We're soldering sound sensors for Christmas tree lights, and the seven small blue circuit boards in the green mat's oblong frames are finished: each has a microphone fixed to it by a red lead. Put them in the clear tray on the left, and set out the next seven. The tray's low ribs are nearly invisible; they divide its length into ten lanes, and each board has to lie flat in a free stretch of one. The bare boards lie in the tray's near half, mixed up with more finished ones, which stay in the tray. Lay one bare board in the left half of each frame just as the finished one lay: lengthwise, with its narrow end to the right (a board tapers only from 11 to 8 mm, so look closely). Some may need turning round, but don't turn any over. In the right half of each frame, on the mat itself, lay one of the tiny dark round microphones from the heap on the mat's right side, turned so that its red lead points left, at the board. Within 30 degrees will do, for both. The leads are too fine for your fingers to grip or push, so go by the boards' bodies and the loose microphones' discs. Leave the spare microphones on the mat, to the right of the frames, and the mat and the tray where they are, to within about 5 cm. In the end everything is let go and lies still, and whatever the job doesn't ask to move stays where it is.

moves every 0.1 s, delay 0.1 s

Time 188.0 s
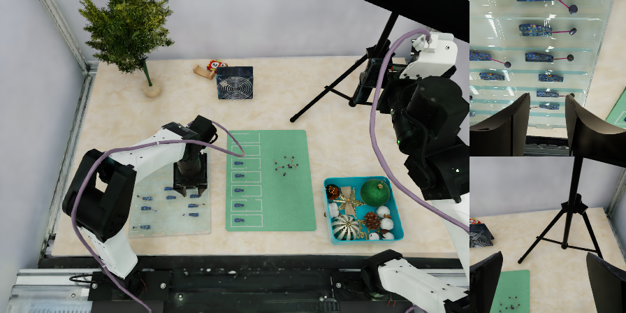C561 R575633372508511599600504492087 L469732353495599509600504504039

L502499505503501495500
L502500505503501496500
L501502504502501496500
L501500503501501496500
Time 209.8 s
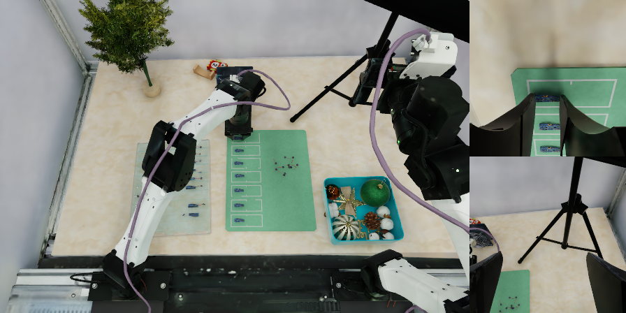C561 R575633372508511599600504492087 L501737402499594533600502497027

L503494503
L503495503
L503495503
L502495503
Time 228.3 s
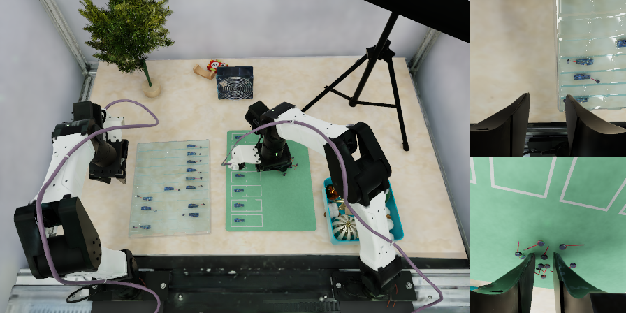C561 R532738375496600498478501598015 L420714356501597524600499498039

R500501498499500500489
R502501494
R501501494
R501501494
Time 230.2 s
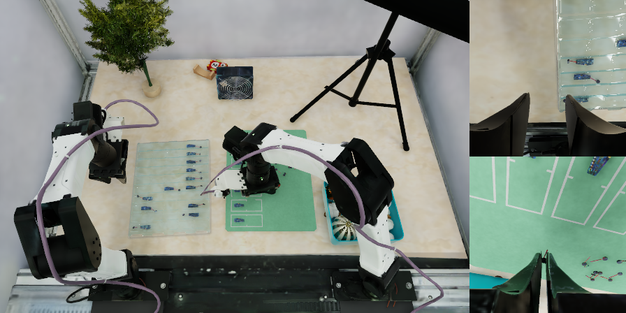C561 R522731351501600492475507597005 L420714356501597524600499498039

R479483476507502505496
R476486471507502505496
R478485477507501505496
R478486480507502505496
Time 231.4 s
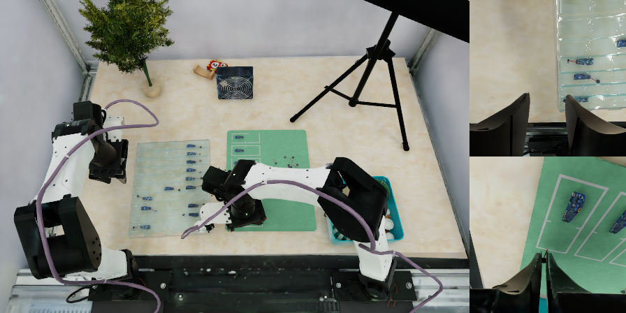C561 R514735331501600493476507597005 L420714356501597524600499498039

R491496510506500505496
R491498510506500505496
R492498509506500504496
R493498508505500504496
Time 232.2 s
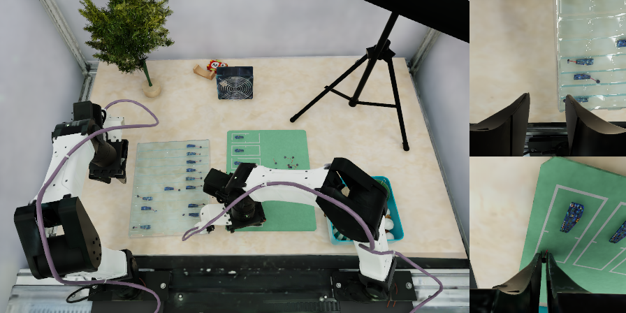C561 R513738332499600494476505597005 L420714356501597524600499498039

R494495508505500503496
R494495508505500502496
R494495508505500502496
R495494508505500502496
R495495508504500502496
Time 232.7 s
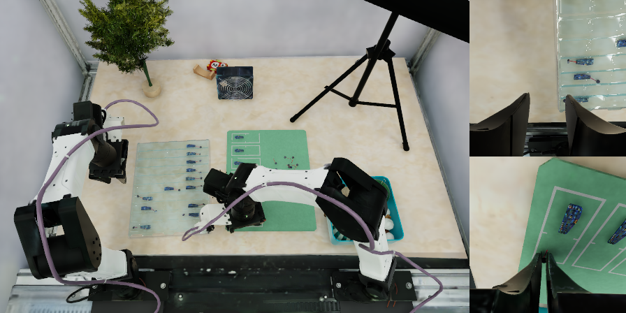C561 R513738332498600495476504597005 L420714356501597524600499498039

R495495506503500502496
R495495504503500502496
R496495503
R496495503
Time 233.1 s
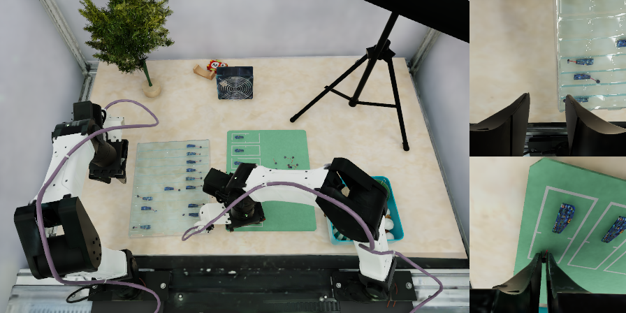C561 R512738333498600498476502597005 L420714356501597524600499498039

R496495501
R497495501
R497495500
R497495501
R497495500
R497496501
R498496500
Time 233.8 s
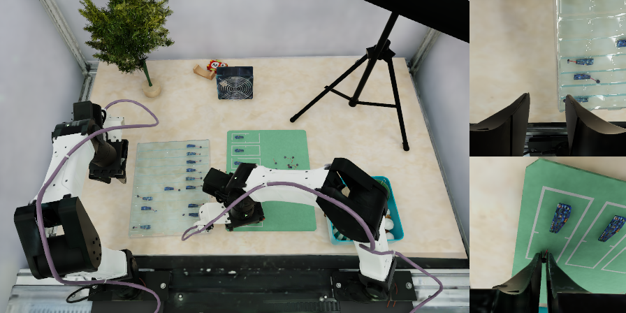C561 R512738334498600499476501597005 L420714356501597524600499498039

R499498500
hold
hold
hold
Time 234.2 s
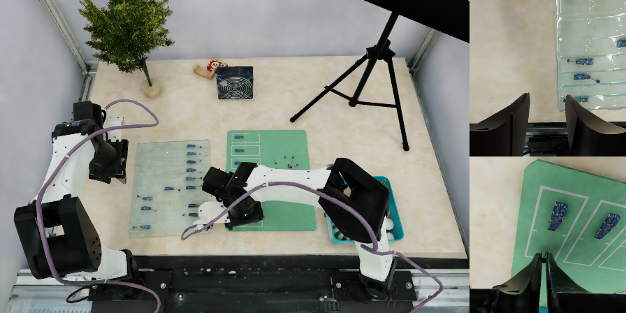C561 R511737334496600499476500597005 L420714356501597524600499498039

R499503499
R498505498
R498506498
R498508498
R499507499
R500507499
R501507499499500499514
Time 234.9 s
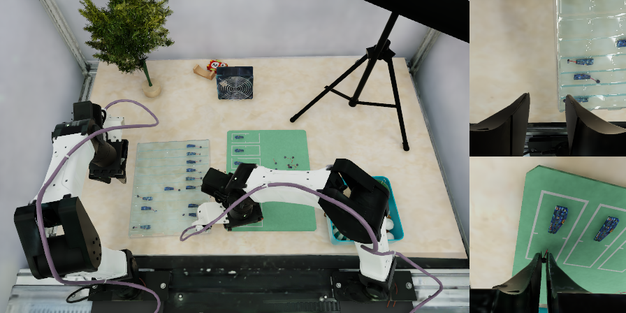C561 R510737334496600500475499597005 L420714356501597524600499498039

R501507499499500499510
R501507499499500499509
R501507499
R502507498
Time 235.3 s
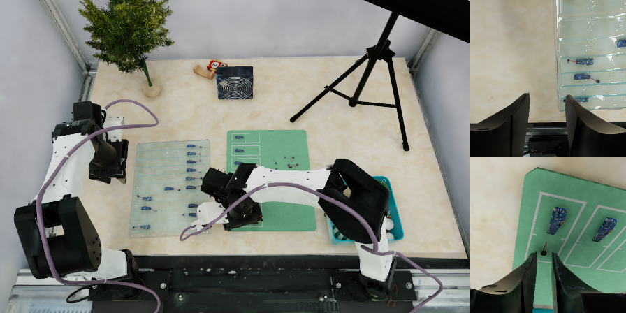C561 R510737334495600500476499597015 L420714356501597524600499498039

R503507498
R502500498
R502494499
R501485499
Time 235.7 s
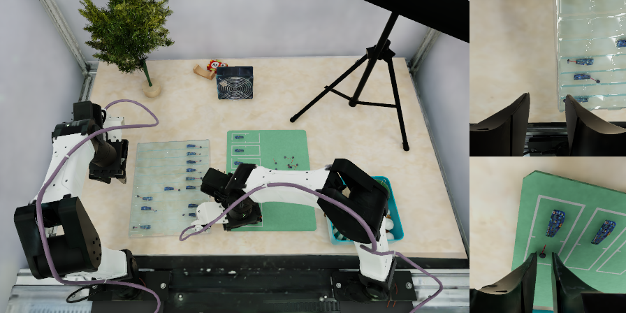C561 R510737334495600500476499597015 L420714356501597524600499498039

R501478499
R501473502499508500500
R504471503499516500500
R507474509499523500500
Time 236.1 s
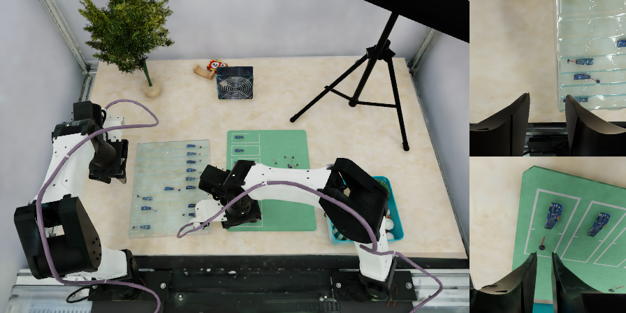C561 R509734334496600500478500598015 L420714356501597524600499498039

R510478516499527500500
R515482526500529500500
R517485533500530500500
R518488538500529500500
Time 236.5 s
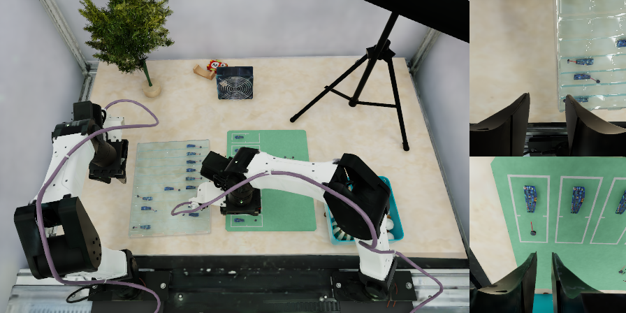C561 R511729339495600500502500600015 L420714356501597524600499498039

R519490541500527499500
R516494533499521498500
R518497533499518497500
R518497534499517498500
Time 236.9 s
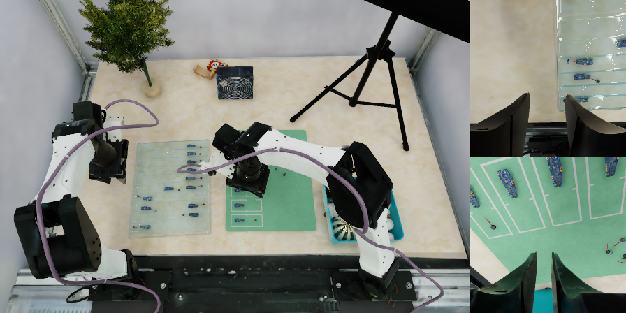C561 R516727351494600502528500596015 L420714356501597524600499498039

R519497539499517498500
R521498544499520498500
R523499545499522498500
R519500533499518498500
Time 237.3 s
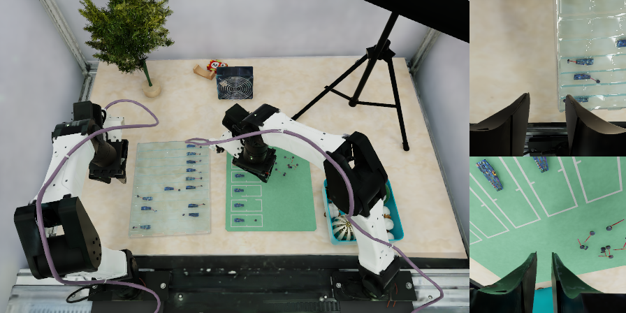C561 R520727364495600503544500590015 L420714356501597524600499498039

R518500529498520498500
R517499527498521498500
R512498521499517498500
R513498518499520498500
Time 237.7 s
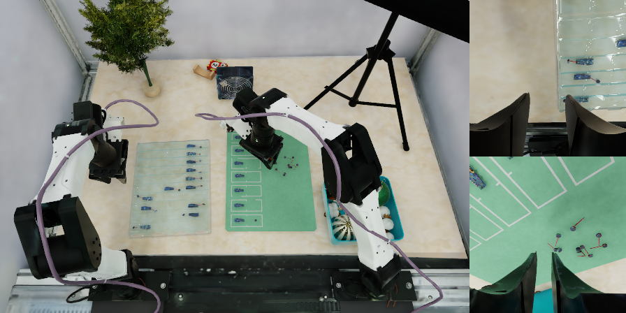C561 R523729374495600503561500579015 L420714356501597524600499498039

R514497515498522498500
R511495513499518498500
R509496510499520498500
R510497506499523498500
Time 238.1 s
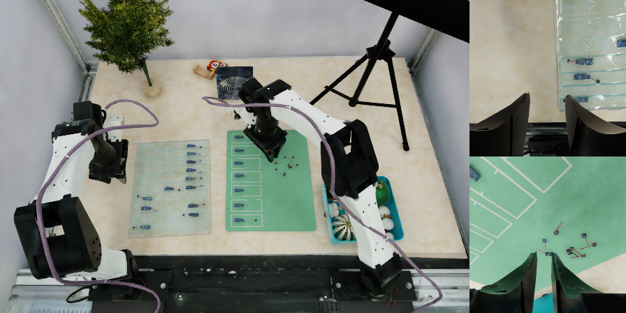C561 R525729379496600503574501567015 L420714356501597524600499498039

R508501504499519498500
R507506503499513498500
R507508503500507498500
R506510503500504498500
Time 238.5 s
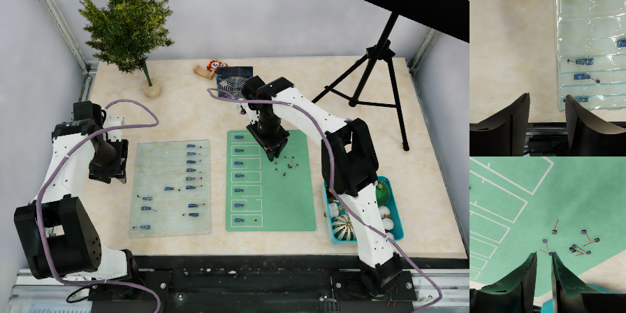C561 R526729379496600503583501555015 L420714356501597524600499498039

R506511503500503498500
R507514502500502498500
R508516500499502497500
R509514500499502497500
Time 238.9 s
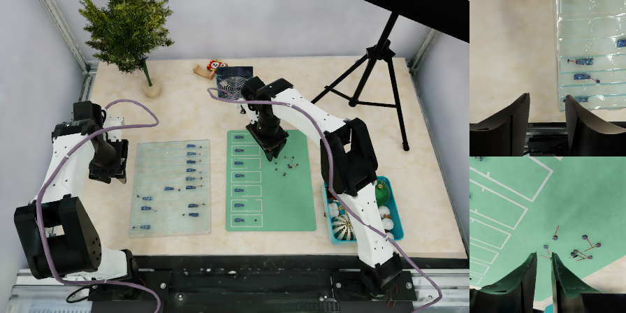C561 R525731380496600504584502554015 L420714356501597524600499498039

R508510501499501497500
R508507501
R509506500
R509505501
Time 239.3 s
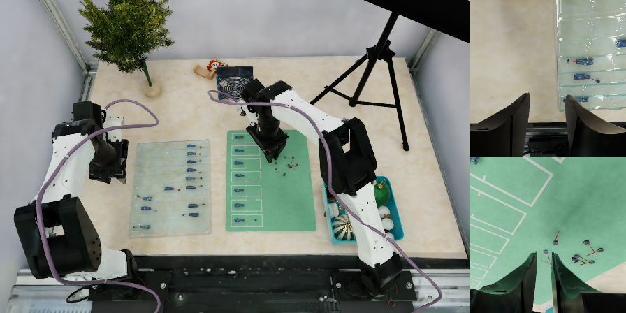C561 R525733380496600503584502554015 L420714356501597524600499498039

R509504501
R508504500
R507504500
R504503499
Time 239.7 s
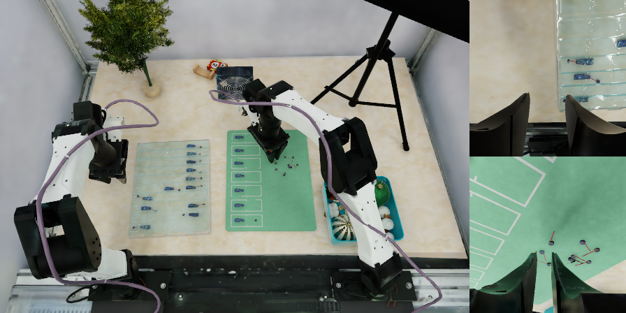C561 R527733380498600503585501553015 L420714356501597524600499498039

R501502499
hold
hold
hold
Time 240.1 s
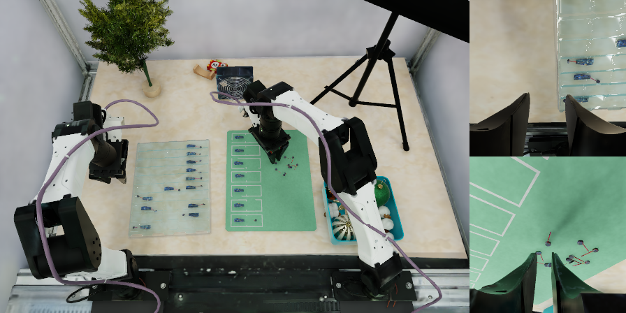C561 R528734380499600502585500553015 L420714356501597524600499498039

hold
R500502502
R501505503
R502507504501500501500
R502509503
R502509502
R500506503
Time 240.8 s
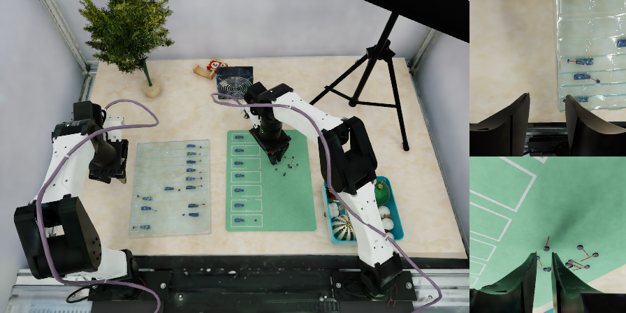C561 R528736380499600502585500552015 L420714356501597524600499498039

R499505503
R499504503
R499503502
R499502502
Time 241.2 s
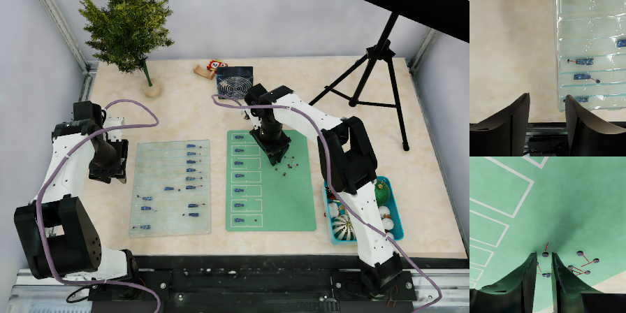C561 R528738380499600503585500552015 L420714356501597524600499498039

R500502501
hold
hold
hold
